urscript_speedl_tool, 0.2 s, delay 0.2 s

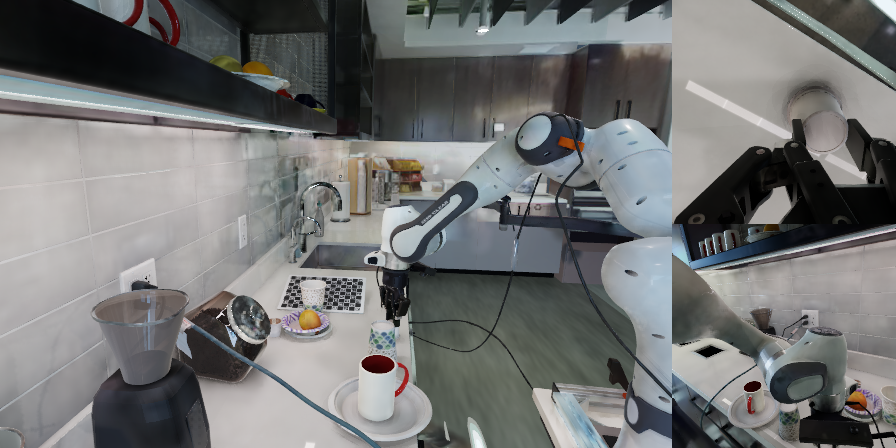R 168 517 1103, -2 100 0, 38 1 -93, 36. Camera 575, 0 20 98, 100 0 0

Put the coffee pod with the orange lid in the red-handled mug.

speedl(in_tool([-0.069, 0.088, -0.247, -0.01, 0.02, -0.02]), a=5)
rq_move(255)
